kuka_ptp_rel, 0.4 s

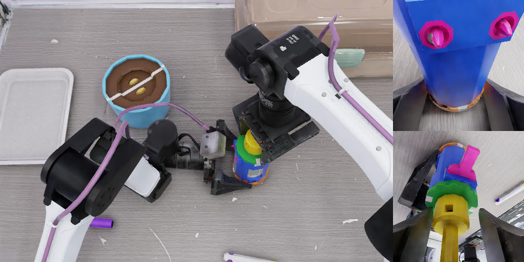R joints 35 117 114 -89 5 94, 304 -69 153, 2 -9 -100, -85 -52 3, 65. L joints -31 137 54 78 62 4, 308 -60 21, -7 -100 -3, -100 7 0, 76. Camera 0 8 856, 42 4 -90, 2 -100 -4

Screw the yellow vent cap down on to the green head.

R: PTP_REL {A1 1.28, A2 2.15, A3 3.15, A4 2.21, A5 -1.62, A6 -42.12}
R: GRIP(65.8)
L: GRIP(64.3)
